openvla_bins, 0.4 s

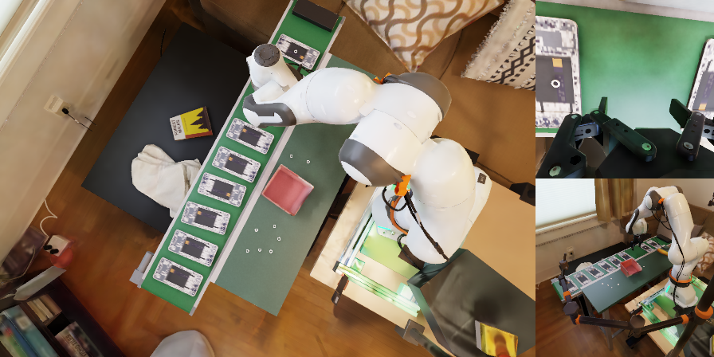R -13 -283 1151, -2 11 99, -43 90 -11, 89. Camera 1407, 0 -10 -100

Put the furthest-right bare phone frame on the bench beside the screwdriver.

111 160 126 128 128 128 255
